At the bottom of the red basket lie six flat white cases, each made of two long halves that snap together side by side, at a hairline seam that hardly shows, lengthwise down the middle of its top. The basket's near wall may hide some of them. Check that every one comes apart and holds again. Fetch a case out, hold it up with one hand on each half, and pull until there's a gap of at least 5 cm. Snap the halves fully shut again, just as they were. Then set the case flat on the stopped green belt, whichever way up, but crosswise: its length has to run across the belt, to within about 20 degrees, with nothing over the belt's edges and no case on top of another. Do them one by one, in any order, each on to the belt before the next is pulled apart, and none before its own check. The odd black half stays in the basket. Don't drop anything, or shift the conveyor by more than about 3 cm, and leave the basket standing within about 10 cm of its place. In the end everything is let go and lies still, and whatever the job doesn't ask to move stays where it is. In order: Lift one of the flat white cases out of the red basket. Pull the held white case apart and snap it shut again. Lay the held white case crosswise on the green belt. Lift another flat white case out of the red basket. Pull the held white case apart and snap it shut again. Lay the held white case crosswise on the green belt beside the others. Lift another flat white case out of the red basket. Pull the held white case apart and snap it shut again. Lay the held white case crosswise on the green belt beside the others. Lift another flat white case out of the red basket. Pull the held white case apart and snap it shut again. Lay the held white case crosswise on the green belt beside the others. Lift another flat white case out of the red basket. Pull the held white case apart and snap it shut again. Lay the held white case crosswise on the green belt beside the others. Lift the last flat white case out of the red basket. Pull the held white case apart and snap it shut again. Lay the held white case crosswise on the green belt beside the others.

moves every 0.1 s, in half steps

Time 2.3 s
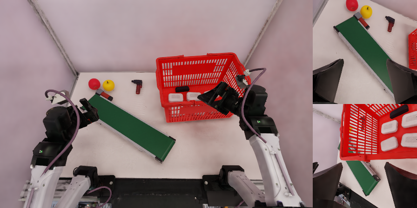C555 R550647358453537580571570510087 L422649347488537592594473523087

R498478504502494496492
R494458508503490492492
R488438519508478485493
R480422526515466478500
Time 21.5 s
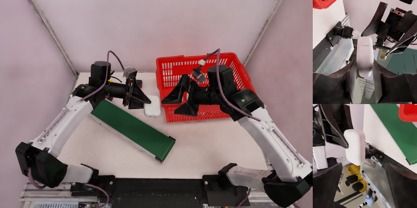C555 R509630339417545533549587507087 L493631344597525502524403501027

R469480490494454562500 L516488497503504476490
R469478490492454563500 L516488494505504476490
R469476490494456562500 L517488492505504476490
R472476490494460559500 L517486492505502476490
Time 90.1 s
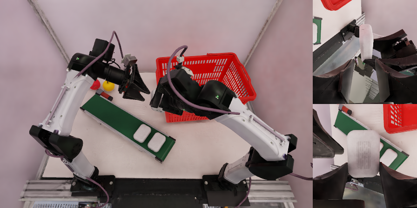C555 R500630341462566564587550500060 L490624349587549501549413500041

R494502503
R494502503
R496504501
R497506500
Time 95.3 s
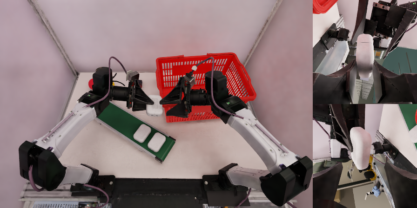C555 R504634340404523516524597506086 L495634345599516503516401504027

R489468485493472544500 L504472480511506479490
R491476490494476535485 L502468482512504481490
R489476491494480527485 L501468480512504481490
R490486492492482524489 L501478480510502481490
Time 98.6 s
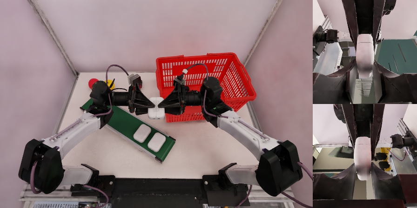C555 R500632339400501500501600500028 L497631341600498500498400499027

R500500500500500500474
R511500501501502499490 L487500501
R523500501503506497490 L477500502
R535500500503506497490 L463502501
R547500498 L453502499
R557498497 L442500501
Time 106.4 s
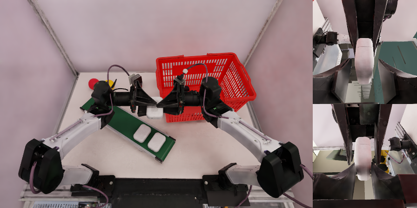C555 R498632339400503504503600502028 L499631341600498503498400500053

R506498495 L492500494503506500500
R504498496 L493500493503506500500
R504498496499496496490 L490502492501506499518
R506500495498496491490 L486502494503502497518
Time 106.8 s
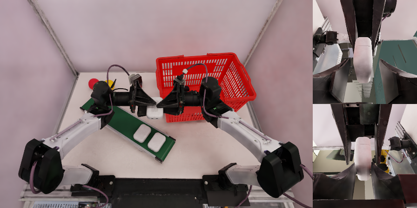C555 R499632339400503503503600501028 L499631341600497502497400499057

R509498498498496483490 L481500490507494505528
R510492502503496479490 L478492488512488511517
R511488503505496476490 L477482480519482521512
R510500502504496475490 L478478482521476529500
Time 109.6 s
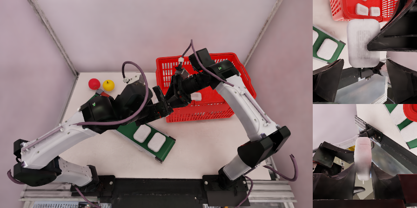C555 R504634341419559499559581499028 L502632335546560565580440499086

R499496490 L500502506504496502500
R499494493 L500502506
R499496496 L500498503
L498498504
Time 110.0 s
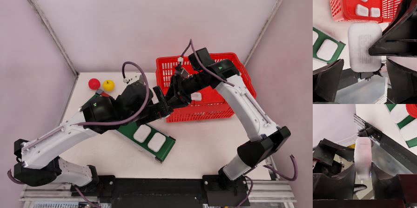C555 R505633340420560498560580501028 L503633336546560566580440500086

hold
hold
hold
hold
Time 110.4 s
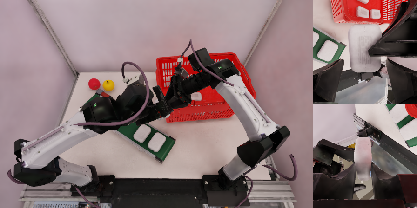C555 R505633340420560497560580501028 L502632336544559567580440500086

hold
L501500499500500500460
L501500499500500500460
L501500499500500500460
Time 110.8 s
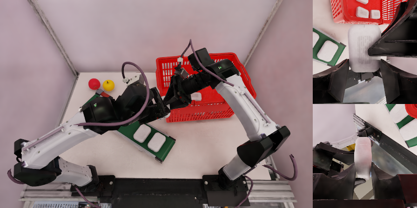C555 R505633340420560498560580501028 L502632336544559567580440500060

L500502500499500501460
L500502500499500501460
L500502500499500501460
R499498501499500501528
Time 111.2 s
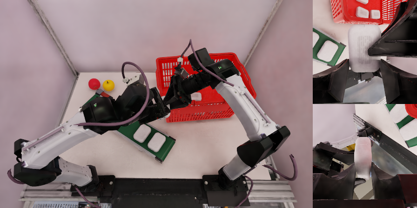C555 R505633340420560498560580501028 L502632336544559567580440500060

R499498501499500501528
R500500500499500501526
L499496499
L496488498
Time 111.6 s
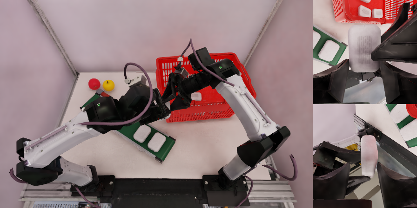C555 R505633340420560498560580502054 L503634336543561567581442501060

L497486497
L497486497
R513494499497500500509 L485496498
R527484500499500499509 L472508499
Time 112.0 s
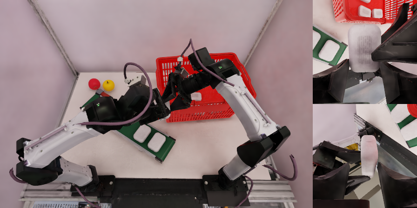C555 R505632340419559497559581501059 L502634336543561567581442501060

R541484522506498497507 L450528502503504500490
R554484542516494497500 L439548507505508506490
R556500560526488496500 L438560518509516513490
R552516566532482493500 L446562527515524519490
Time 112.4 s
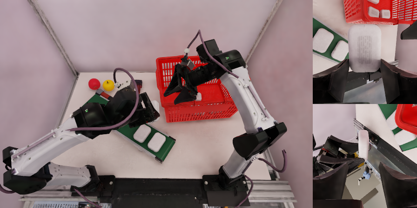C555 R511630349420559503559580507063 L491641337541562567584445500060

R543522553529480493500 L463556525515528519490
R543526553533478492500 L466556525516532523490
R544528555537476493500 L466556525517536525490
R541524549534478493500 L469552522517534522490
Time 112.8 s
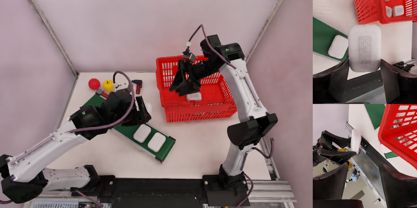C555 R517634360421561505560576524063 L483650341539564566589456489060

R543530553537476493516 L463556525519536524490
R544534555539474492516 L465558526520538525490
R539530546536476492512 L469552525519536524490
R541536549536476492500 L469556525520536525490
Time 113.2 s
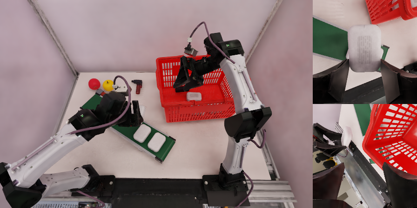C555 R522639369422562508559569541078 L475658344538565565592469476060

R543538548537474491500 L467556527520540525490
R540536542536476492500 L470554524519536524490
R543538545536476492500 L466558525519536524490
R543542542536474492500 L469562525520536522490
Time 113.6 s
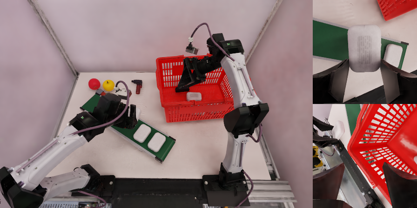C555 R527645376423563510556560557078 L468667348537567564592483464060

R542542543534474490500 L467566527519536521490
R546552551537472491500 L469572525519534521490
R547556555539470489500 L476572524519534518490
R542546546537472491500 L486560521518530511490
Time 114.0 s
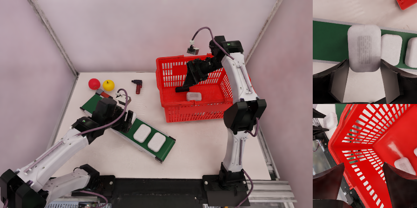C555 R533651382424564511552550569078 L461678350536569563589495455060

R544550546537472491500 L496550517515524505490
R546554548539470489500 L503540516514520501490
R543552542534472490500 L509532513513516499490
R547564544533472489500 L509522510509512498490
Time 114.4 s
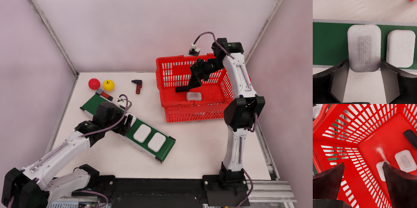C555 R539659390424564512543534583078 L459686351537568563586501448060

R549572542532470487500 L511512509507510496490
R548568538529470487500 L510506508506508495490
R549574539528470486500 L508510503504508496490
R550578538528470486500 L506512500503508497490
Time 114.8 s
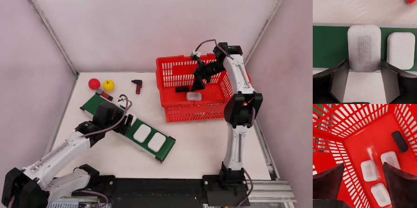C555 R545669396425565511533522592078 L460686352539566564585502447060

R550572538529470485500 L506514500501508499490
R552574537529470485500 L506510500501506499490
R552580537529470485500 L504504502
R552584537526470484500 L504500502
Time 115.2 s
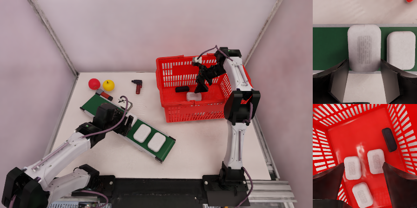C555 R551679403426567511521508597078 L460687352541566564583501445060

R543566526521478487500
R536564519516480488500
R532556514513484488500
R528556510510484491500
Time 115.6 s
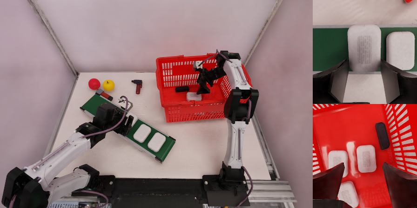C555 R554687407428568511513497599078 L461687352541565564583501444060

R528560507505488490500
R525556501500490492500
R521548497499492493500
R519540494499494493500
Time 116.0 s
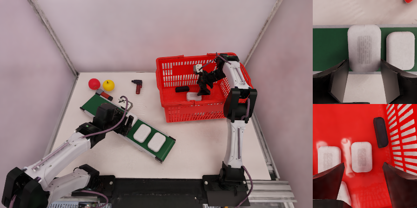C555 R556693410428569511508493599078 L461687352541565564583501444060

R516538491497496494500
R518538490495498494500
R516536491495498494500
R516534491496498493500
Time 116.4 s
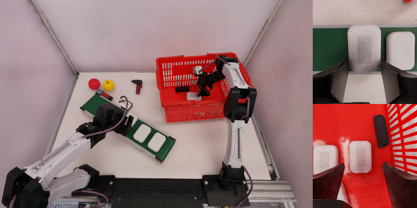C555 R557696410428569511507492599078 L461687352541565563583501444060

R516534488495498494500
R515530487493498495500
R513520488493498495500
R513518488493500495500
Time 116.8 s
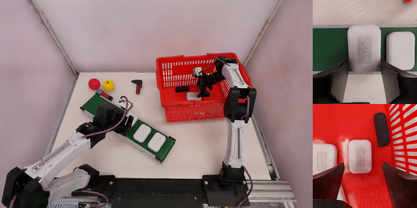C555 R557698410429569511506491599078 L461687352541565563583501444060

R513516488493500495500
R513512488493500495500
R512512486493500495500
R509510486494500497500
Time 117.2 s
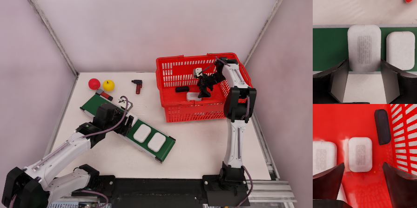C555 R558699410430570510506492599078 L461687352541565563583501444060

R503506489
R499504490
R497500494
R497496497
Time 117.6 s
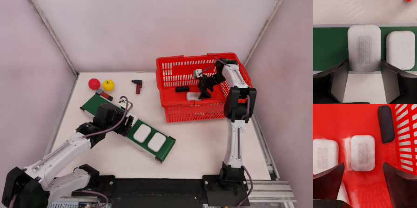C555 R559701409430571509506494600078 L461687352541566563583501444060

R499494499
R497494500
R497494500
R499492501
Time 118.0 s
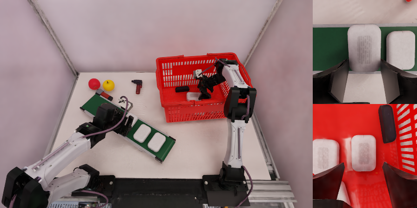C555 R559701408430571508506495600078 L461687352541566563583501444060

R499490501
R498490504
R498490504
R500496503502500496500 L500512500496500501490
R501504504502500490500 L501522499491500502490
R501514504501502486500 L501532499488502505490
R505522506501502483500 L501536499487502506490
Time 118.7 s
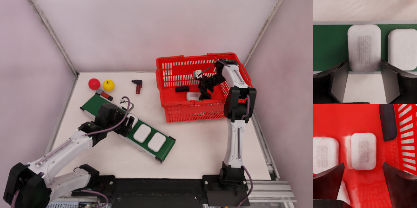C555 R560703408433573508506495600078 L460691352540569560583501444060

R501532507501502483500 L501530499488502505490
R500534508502502482500 L501524499491502502490
R498534510504504486500 L503516500493502501490
R499530511503504489500 L503512500
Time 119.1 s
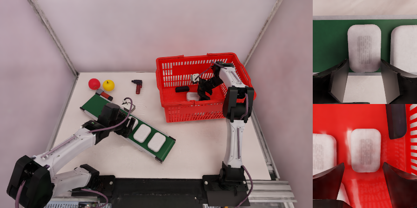C555 R560708407437578506505496600078 L460695352538573556583500444060

R499518514505504493500 L503506500
R499510517506504495500 L503504500
R497506511504502496500 L503504500
R497504508 L503504500
